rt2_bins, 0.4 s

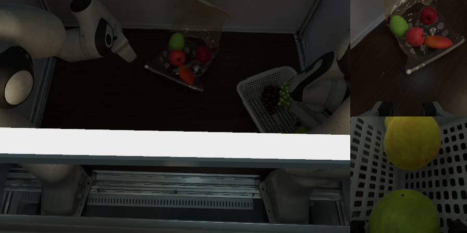R 211 -495 56, -51 10 -86, 82 37 -44, 77. L 445 207 236, 22 -30 -93, -81 -59 0, 27. Camera -298 19 1150, 45 -1 -89, 3 -100 2

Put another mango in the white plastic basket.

0 149 134 186 126 122 135 0 128 128 128 128 128 128 165
